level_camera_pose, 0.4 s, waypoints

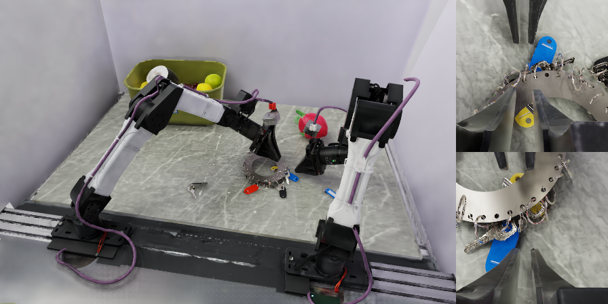R 227 671 760, -82 42 40, 45 3 89, 10. L 160 646 790, 85 35 -39, -41 -1 -91, 15. Camera 705, 0 62 78, 100 0 0
R557668440418542540545503589010 L540661447585535461459499409015

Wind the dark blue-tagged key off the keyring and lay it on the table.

R556667442417539540542495591011
